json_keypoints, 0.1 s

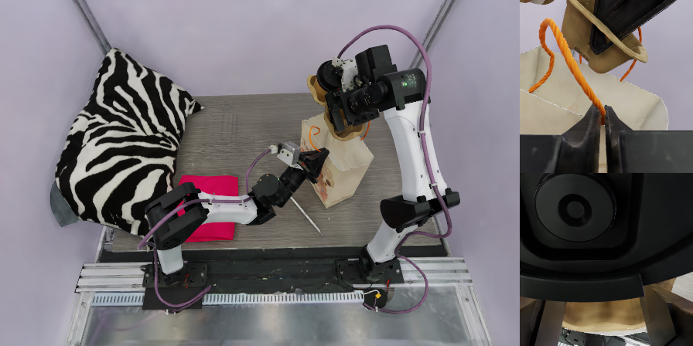R 333 -206 341, 52 22 -83, 39 -92 -1, 63. L 273 -152 290, 68 -64 34, -73 -59 34, 4. Camera -170 9 952, 50 2 -87, -1 -100 -3
{"right": {"points": [270.6, -232.8, 439.9, 316.7, -168.0, 340.9, 348.7, -244.2, 340.5]}, "left": {"points": [190.9, -74.2, 248.5, 264.1, -158.7, 293.9, 281.6, -144.5, 285.8]}}

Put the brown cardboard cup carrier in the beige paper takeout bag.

{"right": {"points": [246.5, -243.8, 442.0, 283.8, -169.6, 340.2, 325.2, -268.3, 339.7]}, "left": {"points": [191.0, -74.6, 245.8, 265.6, -158.9, 288.3, 280.2, -147.0, 281.7]}}
